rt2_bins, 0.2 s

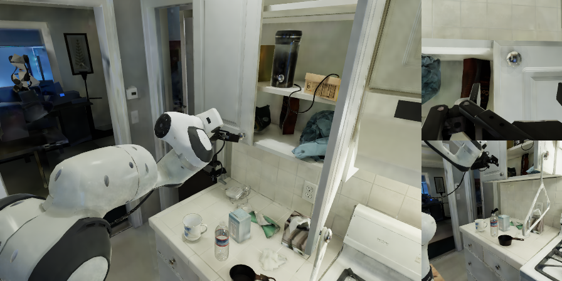R 619 108 549, 93 3 -37, -3 100 0, 88. Camera -82 -394 895, 70 59 -39, 64 -77 0

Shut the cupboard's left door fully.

1 128 128 128 128 128 128 0
